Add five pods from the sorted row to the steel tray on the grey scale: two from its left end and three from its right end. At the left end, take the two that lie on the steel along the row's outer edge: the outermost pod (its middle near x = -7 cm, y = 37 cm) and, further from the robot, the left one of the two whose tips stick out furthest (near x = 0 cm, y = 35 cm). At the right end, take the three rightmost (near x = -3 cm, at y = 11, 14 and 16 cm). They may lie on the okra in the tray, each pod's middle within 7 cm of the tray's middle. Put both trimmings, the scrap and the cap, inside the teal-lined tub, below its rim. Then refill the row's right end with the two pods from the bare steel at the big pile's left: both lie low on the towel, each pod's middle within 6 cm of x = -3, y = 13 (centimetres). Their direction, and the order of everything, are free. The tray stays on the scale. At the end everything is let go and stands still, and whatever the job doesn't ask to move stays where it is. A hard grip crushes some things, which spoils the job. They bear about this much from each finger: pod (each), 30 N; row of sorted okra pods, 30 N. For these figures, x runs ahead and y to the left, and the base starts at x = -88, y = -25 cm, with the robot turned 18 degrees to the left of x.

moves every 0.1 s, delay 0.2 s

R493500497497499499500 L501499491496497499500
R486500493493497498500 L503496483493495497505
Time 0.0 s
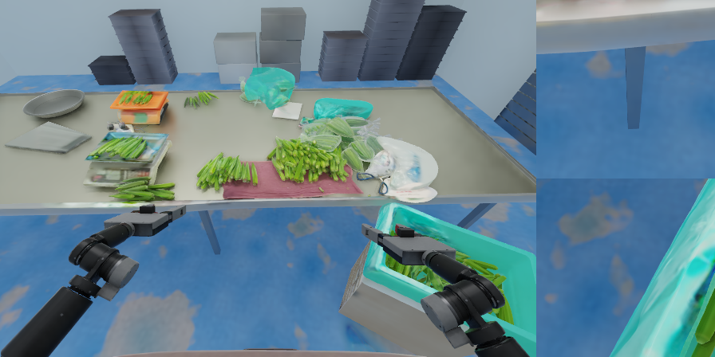C547 R606689364499568574600502499104e610626230 L401687385499566575600505497103e397623248 E500547

R471498489487494498500e517498534 L507495469488491495500
R462498484483492497500e517494550 L508492459484488494500
R457494484482490495496 L511490456482486493500
R454494483480490496500 L511490455481486493500
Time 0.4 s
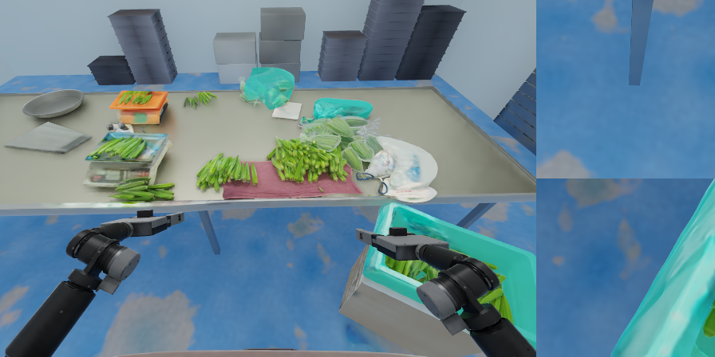C547 R596690359497580559600500505106e611624242 L401688370494580560600501509106e402622252 E500547

R453494484480491496500e485476567 L510492454481486493500
R452494484480490496500e481467567 L511491455482486492500
R456494484481490495495 L510492455482486492500
R456495484481491496495 L509491455481486493500
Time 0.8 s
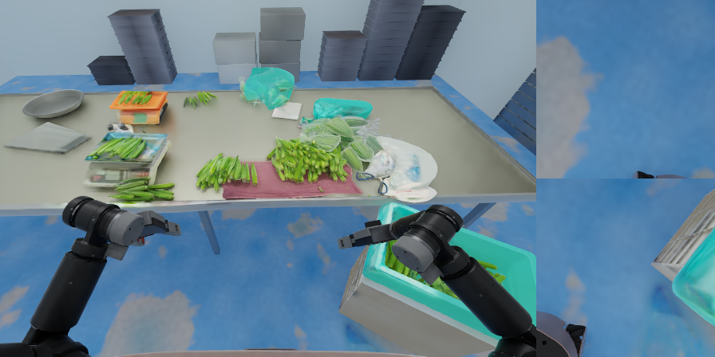C547 R575689350496595531598498520099e605615268 L404685349492594532595498531106e411617263 E500547

R462495486484492497509 L509492461484488494500
R468495489486493497500e473453536 L509494466486489494500
R478497492490495498500e484462525 L507496478490492496500
R489497496494497498500 L505497486494495497500e494495508
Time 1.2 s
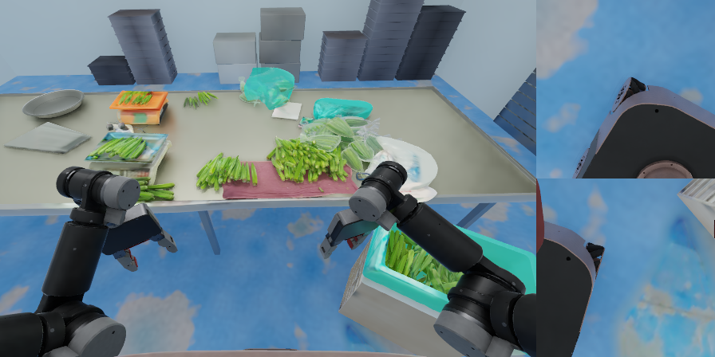C547 R558689342498600505595501532096e592599285 L407683330497600505587500550106e416611272 E500547

R496499498 L504498495498498498500e493499503
L502499501
L502499502
L502499501
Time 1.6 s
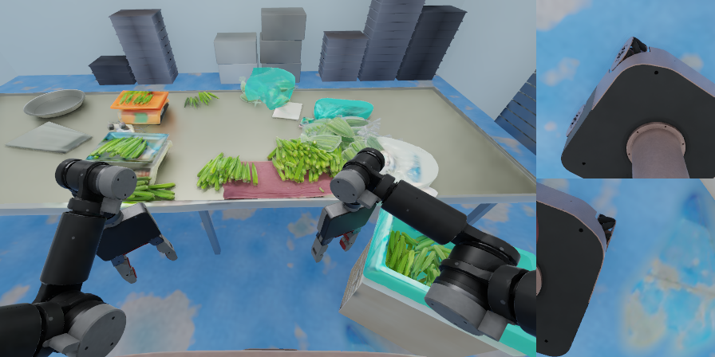C546 R555688342499600500594501534090e588590291 L409682326499600499584501553106e415609275 E500547

L502499501
L502499502
R501499499500500500505 L502499501
R501500500
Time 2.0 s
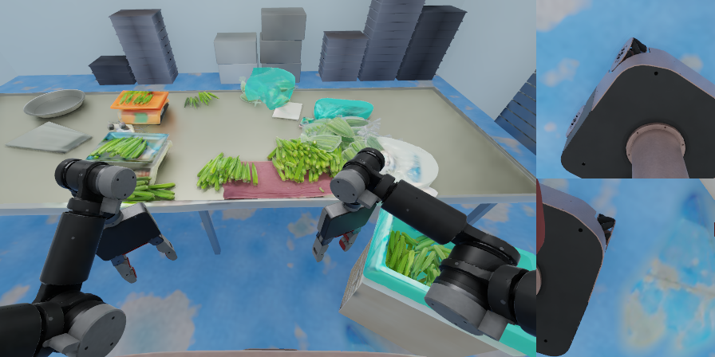C546 R555688342499600500594501534096e588590291 L409682326499600499584501554106e415609275 E500547

hold
hold
hold
hold
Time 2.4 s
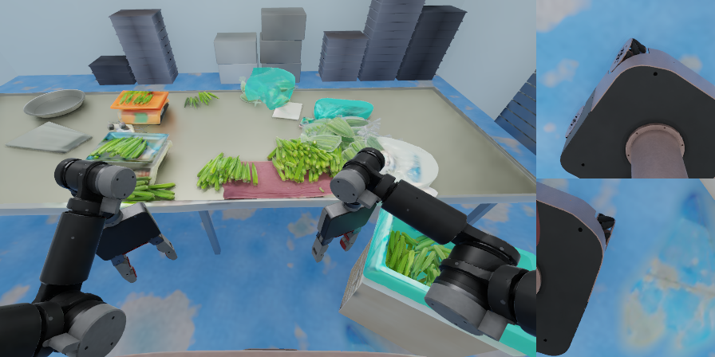C546 R555688342499600500594501534092e588590291 L409682326499600499584501554106e415608275 E500547

hold
hold
R500500500500500500506
hold
